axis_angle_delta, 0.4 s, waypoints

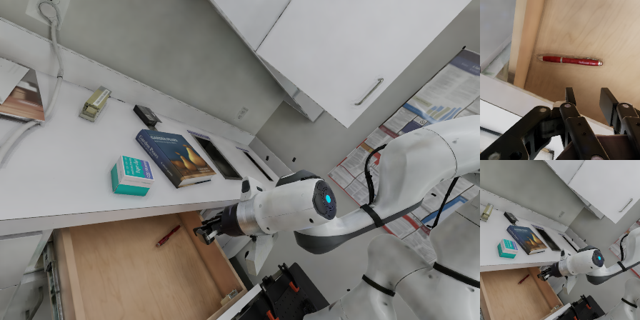R 426 278 0, 47 -13 -87, -26 92 -28, 32. Camera 244 689 356, 46 -84 -29, -59 -53 60

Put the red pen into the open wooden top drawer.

position: 1.2 0.3 -3.5; rotation: 0.05 -0.44 -0.90 27.6; gripper: 4.1
